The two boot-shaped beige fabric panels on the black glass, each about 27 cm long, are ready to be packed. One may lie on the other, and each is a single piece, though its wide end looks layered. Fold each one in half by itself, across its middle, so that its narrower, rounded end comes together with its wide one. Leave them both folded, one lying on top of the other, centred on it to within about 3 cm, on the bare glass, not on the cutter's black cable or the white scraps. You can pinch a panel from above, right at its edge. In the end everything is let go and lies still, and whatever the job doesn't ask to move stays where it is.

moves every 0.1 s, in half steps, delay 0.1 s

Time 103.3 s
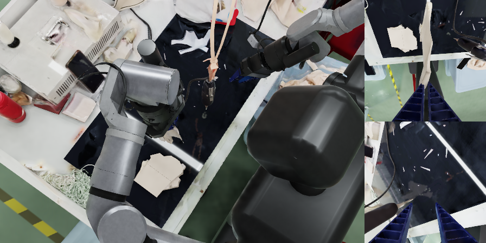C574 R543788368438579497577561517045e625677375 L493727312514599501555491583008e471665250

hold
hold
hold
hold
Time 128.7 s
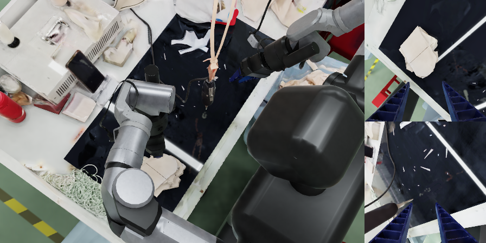C574 R543788368438579497577561517045e625677375 L476769307497597476482523596065e473683262

L493490504
hold
hold
hold
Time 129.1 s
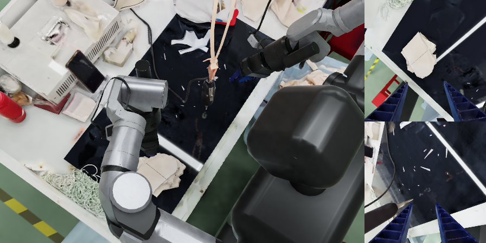C574 R543788368438579497577561517045e625677375 L475768307497597477480522595066e472682261

hold
hold
hold
hold
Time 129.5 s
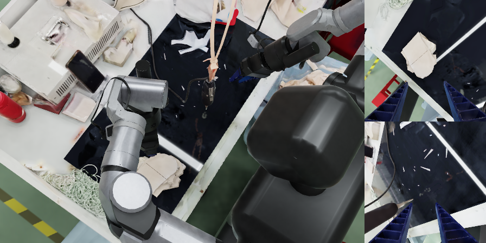C574 R543788368438579497577561517045e625677375 L475768307497597477480522595066e472682261

hold
hold
hold
hold
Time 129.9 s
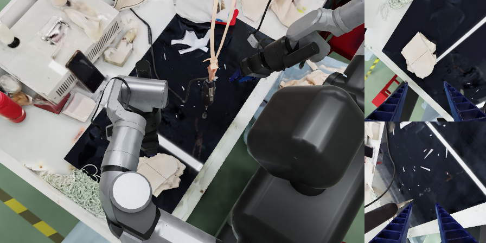C574 R543788368438579497577561517045e625677375 L475768307497597477481522596066e472682261

hold
hold
hold
